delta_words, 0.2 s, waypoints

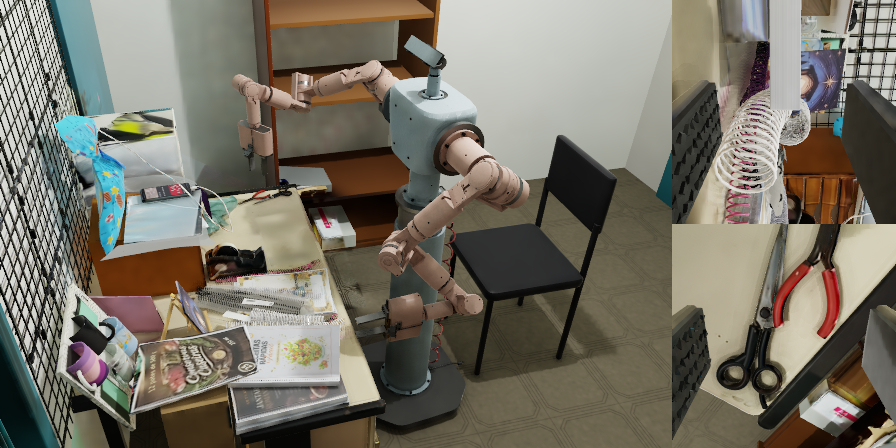R -300 1150 2056, 1 100 0, -77 0 64, 59. L 71 1251 1294, -96 0 -30, -1 -100 0, 47. Camera 1292, 0 56 83, 100 0 0

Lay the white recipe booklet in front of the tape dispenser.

R open 1 L away 3 tipaway 0 close 2
